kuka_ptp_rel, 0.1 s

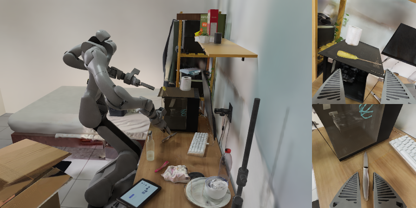R joints -22 -51 -92 -116 63 -31 -16, 425 46 62, 35 54 -77, 84 -54 0, 41. L joints 158 -18 -7 -165 -19 13 -16, 300 261 327, 93 1 -37, 14 -93 33, 119. Camera 522 -1544 862, -10 93 -34, 99 11 0

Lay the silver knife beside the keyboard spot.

R: PTP_REL {A1 -0.06, A2 0.30, A3 -0.06, A4 0.45, A5 -0.18, A6 0.17, A7 0.13}
R: GRIP(41.5)
